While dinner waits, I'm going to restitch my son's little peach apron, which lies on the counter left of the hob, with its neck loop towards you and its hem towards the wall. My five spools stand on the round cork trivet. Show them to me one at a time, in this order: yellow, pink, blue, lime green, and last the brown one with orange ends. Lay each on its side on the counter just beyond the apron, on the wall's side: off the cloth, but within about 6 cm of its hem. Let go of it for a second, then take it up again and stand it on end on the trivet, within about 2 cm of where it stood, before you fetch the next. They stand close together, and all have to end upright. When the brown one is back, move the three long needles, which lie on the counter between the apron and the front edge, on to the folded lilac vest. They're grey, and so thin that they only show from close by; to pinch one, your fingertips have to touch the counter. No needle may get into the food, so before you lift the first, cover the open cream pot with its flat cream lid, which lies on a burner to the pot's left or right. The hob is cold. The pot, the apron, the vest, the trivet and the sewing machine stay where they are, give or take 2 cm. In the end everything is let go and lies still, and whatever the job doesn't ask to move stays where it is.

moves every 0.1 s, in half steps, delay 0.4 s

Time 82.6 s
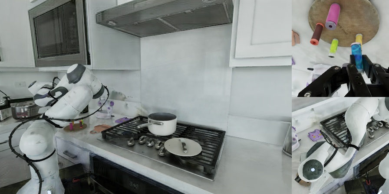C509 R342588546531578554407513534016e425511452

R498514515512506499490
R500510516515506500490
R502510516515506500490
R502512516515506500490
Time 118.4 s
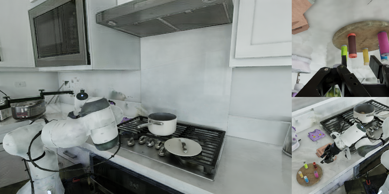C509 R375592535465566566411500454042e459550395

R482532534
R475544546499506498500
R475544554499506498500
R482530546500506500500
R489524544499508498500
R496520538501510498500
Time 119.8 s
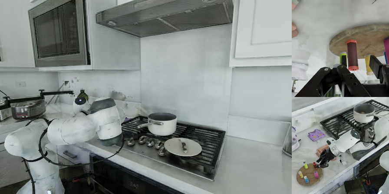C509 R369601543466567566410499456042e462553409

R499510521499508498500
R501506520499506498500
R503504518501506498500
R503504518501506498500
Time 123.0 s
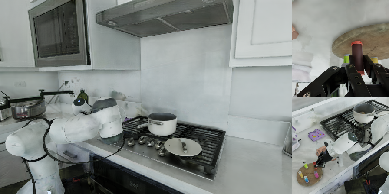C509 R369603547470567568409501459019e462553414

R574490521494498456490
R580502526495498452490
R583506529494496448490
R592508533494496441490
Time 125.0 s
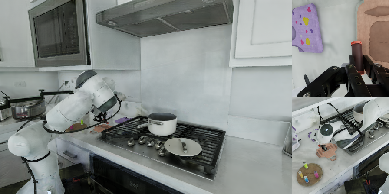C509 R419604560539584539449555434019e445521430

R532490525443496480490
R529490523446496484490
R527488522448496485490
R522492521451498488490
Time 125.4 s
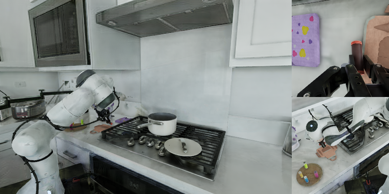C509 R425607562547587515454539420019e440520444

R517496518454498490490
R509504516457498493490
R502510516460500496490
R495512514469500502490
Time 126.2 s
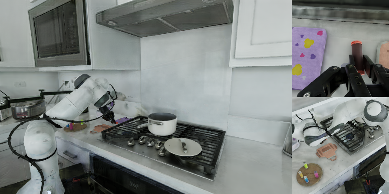C509 R435609564562576480459510409019e426526467

R488514509489500505490
R486510508491500506490
R486506508493498506490
R485502506493498506490
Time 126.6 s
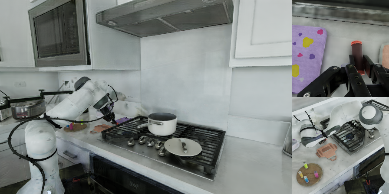C509 R436611565563574475459504409019e424529471

R485500506493498506490
R485500506495498505490
R485500506495498505490
R485500504495500504490
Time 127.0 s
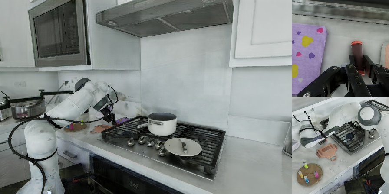C509 R436612565562574474458503409019e423531472

R486500504
R492500502
hold
hold
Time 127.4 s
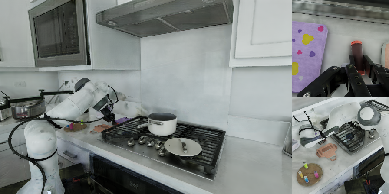C509 R435612566562574473459501409019e422531473

R503500497
R503500497
hold
hold
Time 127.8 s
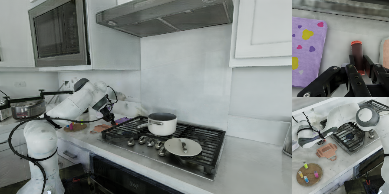C509 R434612566561574472459500409019e421532474

R499500498500500500520
R499500498500500500520
R499500498500498500519
R499502498500498500511
hold
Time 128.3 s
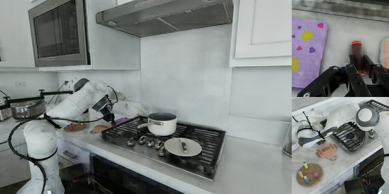C509 R434612566561574472458500409019e421532474

hold
hold
hold
hold
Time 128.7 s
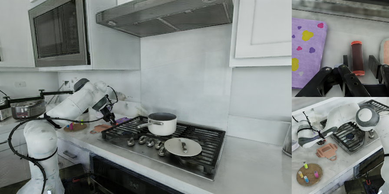C509 R434612566561574472458500409039e421532474

hold
hold
R501498504
hold
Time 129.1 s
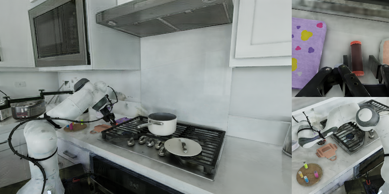C509 R434612565561574472459499409039e421532474

R501500504
R501502504
hold
hold
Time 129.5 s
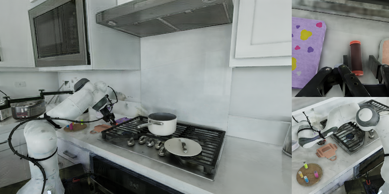C509 R434612566561574472459499409039e421532474

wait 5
R502500499502500499462
R502500499500500500462
R502500499500502500466
R502500499500502500475
R502500499500502500482
R500500500500502500482
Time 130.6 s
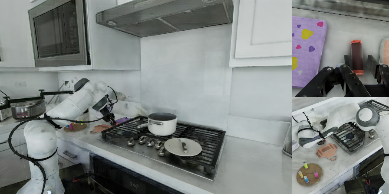C509 R434613566561574472459500409026e421532474

R500500500500502500482
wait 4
R500494500
R498486499
R494480500507500502490
R491474496511500503490
R484470496521500507490
R483468490527500507490
R479470483534498509490
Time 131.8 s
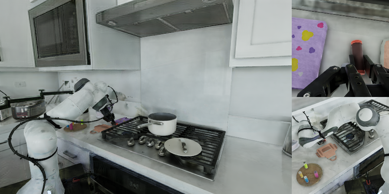C509 R434612566561574472459500409019e422531473

R475470478536498509490
R471474471538498510490
R469476469540500510490
R464478466544500511490
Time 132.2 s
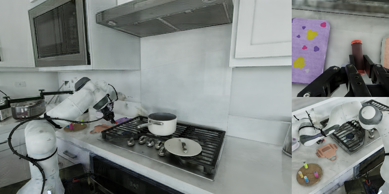C509 R432609568557580481457509410019e425528469

R464478466549500512490
R462478467553500511490
R464480466555500510490
R460482467556500509490
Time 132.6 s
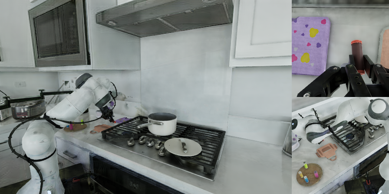C509 R428606568551586498456524414019e432523458

R456482466556500509490
R452482468555500510490
R450482468555500510490
R446482469555500510490
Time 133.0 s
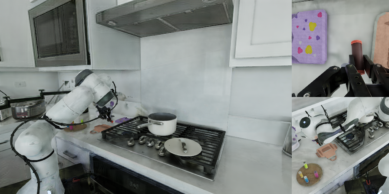C509 R423604566543588521451542424019e438519444

R442482470555500512490
R438482469554500516490
R434480470551500519490
R429480469536502532490
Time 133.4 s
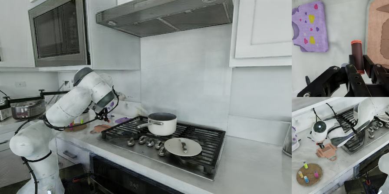C509 R417602564538581545448559438019e442517431

R426478471522502544490
R422474473512502553490
R423472475508502558490
R417474471504500561490
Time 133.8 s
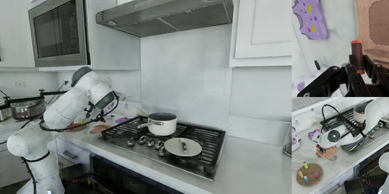C509 R408601560531571563441567454019e445518422

R412474468504500561490
R406474466504500561490
R403474464504502561490
R428478472502500545490
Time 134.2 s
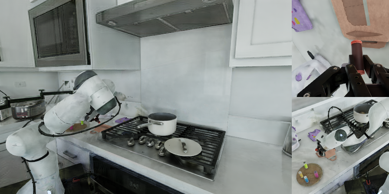C509 R397600557513574566425551457019e450524418

R434484472500500539490
R441488475501500535490
R444492476501500533490
R449492479502500531490
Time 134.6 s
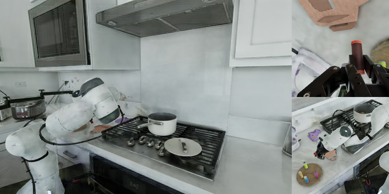C509 R384598553493574567414530459019e455532415

R465492485501500520490
R470494489503500518490
R475494492502500516490
R475496492504500515490
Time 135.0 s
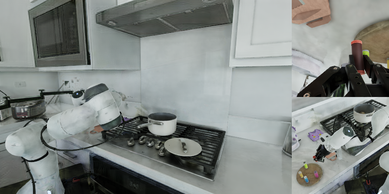C509 R377598550482572567410516459019e458538414

R478498494504500515490
R476498494504500515490
R476498494504498515490
R478496496506498513490
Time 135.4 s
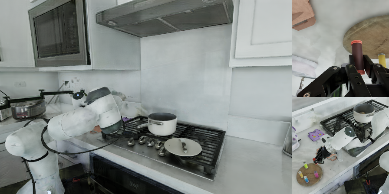C509 R373598548476571566409508459019e459542414

R483492498505498509490
R487490499505500505490
R490488503
R492488502
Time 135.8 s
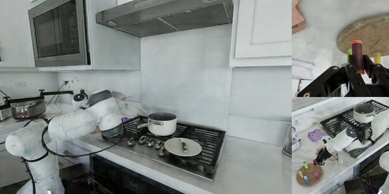C509 R371600547472569566409501460019e460545414

R494490502
R494490502
R496492501
R496492501
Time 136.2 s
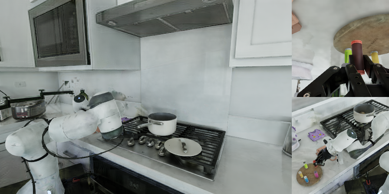C509 R370600547470568567408499460019e460547414

R498494501
hold
hold
hold
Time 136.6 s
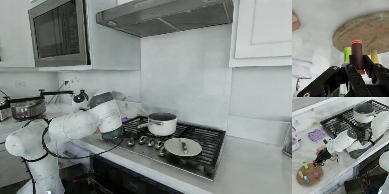C509 R369599547470567568409500459019e460547414

hold
hold
hold
hold
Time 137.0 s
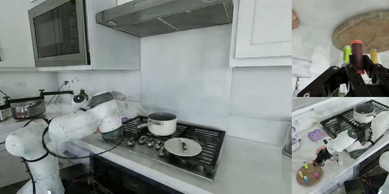C509 R369598547470567568409500459019e460547414

R502510499
R502516501
R502522501
R502526501
R500528500
R498526501
R499522502
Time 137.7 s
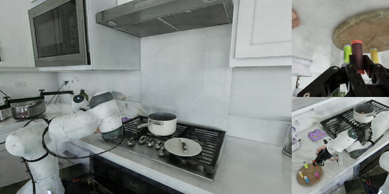C509 R369599547470566569408501460019e460547414

R497518503
R499514502
R499512502
R499510502
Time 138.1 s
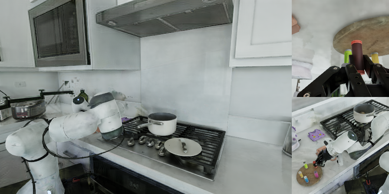C509 R369602547471567568408501460019e461547414

R497508503
R497506503
R497506503
R497506505
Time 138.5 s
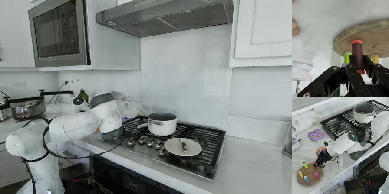C509 R369603547471567568408501460019e461548415

R499502504
R500500506
R501498504
hold
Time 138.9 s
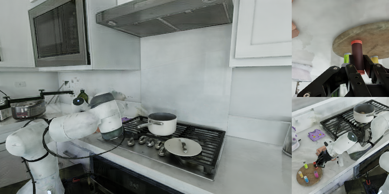C509 R369603547471567568408501460019e461548415

hold
hold
hold
hold
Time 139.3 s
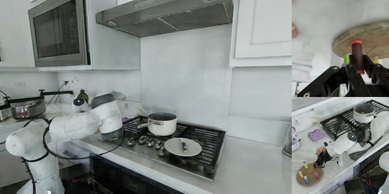C509 R369604547470567568408500460019e461549415

R500500500500498500527
R500500500500498500527
R500500500499498498526
R500502500499498498518
R500502500499500498509
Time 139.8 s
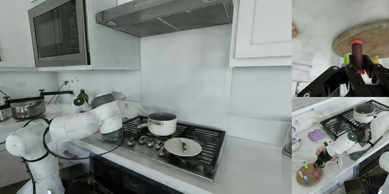C509 R369603547470567568408500460019e461549415

hold
hold
hold
hold
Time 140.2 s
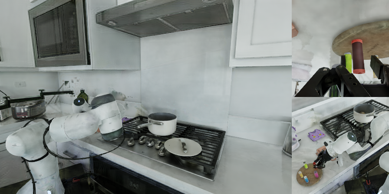C509 R369603548470567568409500459046e461549415

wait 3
R509488487498500501500
R516472475
R535450455494502502500
R552432438492502502500
R573426426490504501500
R590432420489504499500
R594448427489504497500
R592460435489504497500
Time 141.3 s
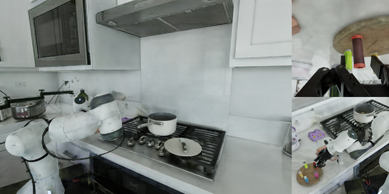C509 R371598546468567567409497459046e460548409

R581468447491502496500
R577468456492500500500
R577468462492498502500
R582466467493498504500
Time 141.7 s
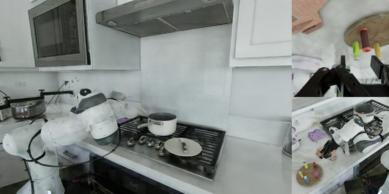C509 R386588538470570565408495462046e457546392

R564472474
R566472476497500503500
R570474477495500504500e486514462
R584472475492500502500e482506464
